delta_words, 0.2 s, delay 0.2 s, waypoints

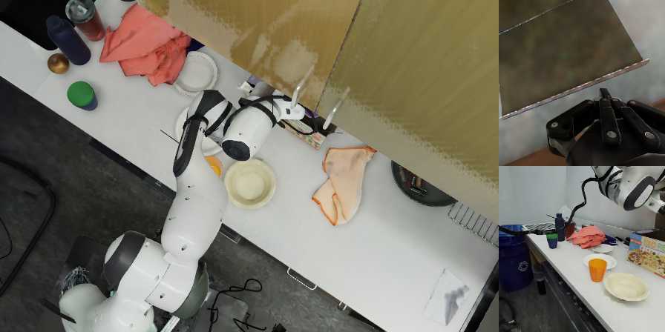R 137 1099 535, 49 21 85, -73 -43 53, 0. Camera 1460, 0 98 20, 100 0 0

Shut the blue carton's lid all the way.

R right 42 down 21 away 23 tipaway 3 cw 2 tipleft 1 close 1
